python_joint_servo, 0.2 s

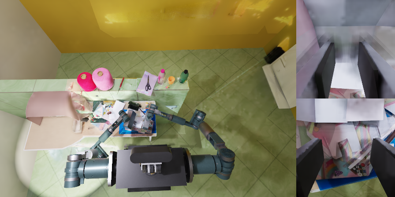R joints -46 94 22 -79 39 91 -5, 345 21 84, 7 14 -99, 96 -26 3, 46. L joints -95 -91 137 -102 -17 98 -123, 354 123 27, -7 -27 -96, 95 -30 2, 22. Camera 23 12 1379, 39 -2 -92, -4 -100 0
right.servo_j([-0.795, 1.644, 0.377, -1.386, 0.684, 1.588, -0.089])
right.gripper.move(0.046)
left.servo_j([-1.664, -1.595, 2.397, -1.787, -0.295, 1.703, -2.151])
left.gripper.move(0.022)

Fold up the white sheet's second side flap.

right.servo_j([-0.808, 1.664, 0.372, -1.342, 0.679, 1.569, -0.097])
right.gripper.move(0.045)
left.gripper.move(0.021)
